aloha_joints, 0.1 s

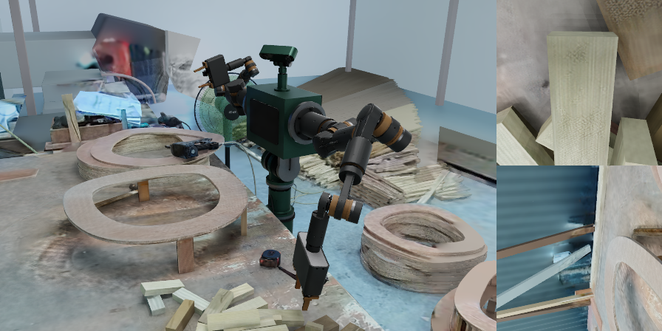R joints 159 10 111 144 109 -88 -33, 175 -491 466, 96 4 -26, -26 1 -97, 72. L joints -74 24 122 -69 33 -61 63, 406 788 116, 8 -15 -99, 34 93 -11, 72. Base. Head 30 45. Camera 989 1625 841, -43 -84 -34, -89 46 0
[-1.283, 0.417, 2.121, -1.202, 0.584, -1.070, 1.094, 1.00, 2.769, 0.183, 1.935, 2.511, 1.901, -1.538, -0.582, 1.00, 0.000, 0.000, 0.000, 0.522, 0.784]

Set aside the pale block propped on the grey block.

[-1.283, 0.417, 2.121, -1.202, 0.584, -1.070, 1.094, 0.97, 2.769, 0.183, 1.935, 2.511, 1.901, -1.538, -0.582, 1.00, 0.000, 0.000, 0.000, 0.521, 0.785]
